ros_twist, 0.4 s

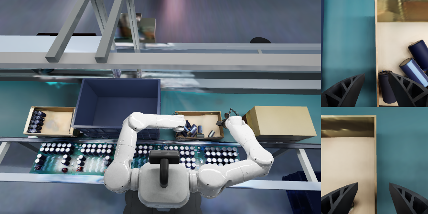R 497 -456 130, 48 1 -88, 3 -100 0, 46. L 481 -87 128, 40 0 -92, 2 -100 0, 46. Camera -155 -3 1369, 55 3 -84, 3 -100 -2

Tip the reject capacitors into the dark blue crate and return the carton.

right_twist: {linear: {x: 0.008, y: -0.001, z: -0.028}, angular: {x: 0.00, y: 0.00, z: 0.00}}
right_gripper: {position: 0.045}
left_twist: {linear: {x: 0.005, y: -0.002, z: -0.026}, angular: {x: 0.00, y: -0.01, z: -0.01}}
left_gripper: {position: 0.045}
